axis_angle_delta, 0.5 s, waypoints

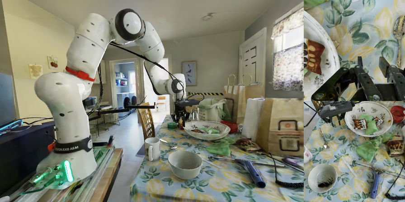R 519 311 121, 3 -1 -100, -96 -26 -3, 37. Camera 292 -484 377, 5 99 -9, 100 -5 -5

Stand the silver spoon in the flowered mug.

position: -11.4 1.9 -2.4; rotation: 0.14 0.31 0.94 4.2; gripper: 3.7
